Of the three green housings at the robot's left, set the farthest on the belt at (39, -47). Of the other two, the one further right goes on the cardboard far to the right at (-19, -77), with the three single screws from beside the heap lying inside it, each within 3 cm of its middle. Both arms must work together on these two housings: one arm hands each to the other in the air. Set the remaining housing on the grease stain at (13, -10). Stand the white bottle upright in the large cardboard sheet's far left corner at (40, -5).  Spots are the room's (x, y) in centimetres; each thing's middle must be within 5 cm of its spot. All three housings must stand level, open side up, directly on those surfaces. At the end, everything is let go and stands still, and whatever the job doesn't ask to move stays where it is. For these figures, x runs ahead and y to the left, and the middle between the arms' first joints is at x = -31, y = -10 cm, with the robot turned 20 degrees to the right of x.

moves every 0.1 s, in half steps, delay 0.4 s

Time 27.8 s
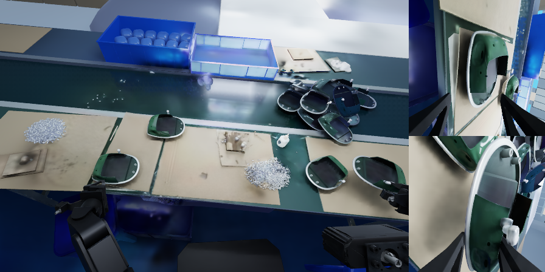C554 R688664311515565574520425562038e691562255 L414675310486560579502421561063e461661212

R530538498500508500490
R520518505
R515510511
R510514508
R510514508
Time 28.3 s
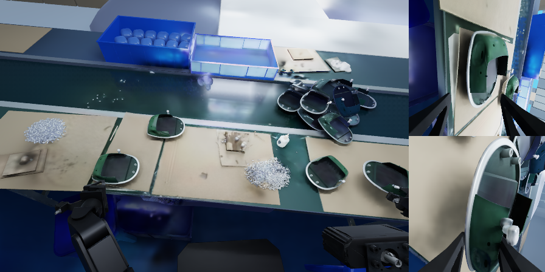C554 R697670308522566572525425561038e692565253 L414675310486560579502421561063e461661212

R506518504
R506512508
R508510508
R508510508
R508510508
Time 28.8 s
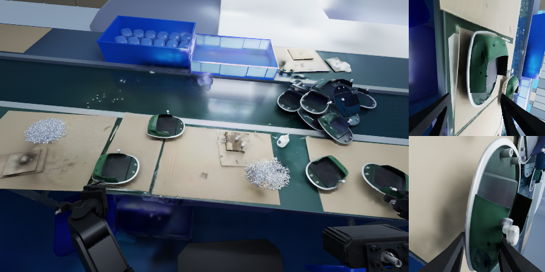C554 R698675308523566572526425561038e693571251 L414675310486560579502421561063e461661212

R508504508
R505496510
R505492510
R503492510
R503492510
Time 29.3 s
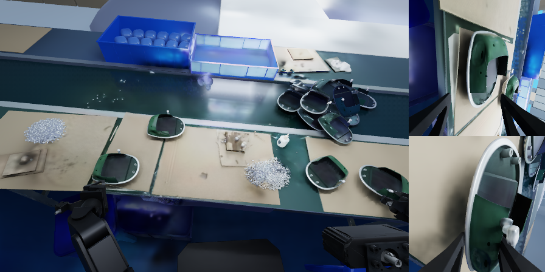C554 R699678308523566571526425561038e694575250 L414675310486560579502421561063e461661212

R503494510
R503494510
R502496506
hold
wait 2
R500514500 L499508510
